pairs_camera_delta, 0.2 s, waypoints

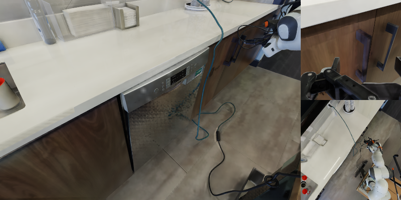R 639 -376 933, -17 -35 92, 98 -12 14, 88. Camera 296, 1 -73 -68

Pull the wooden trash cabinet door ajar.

position x=+0 y=+0 z=-1 rotation rx=-0.2 ry=-0.2 rz=+0.1 grip=-1
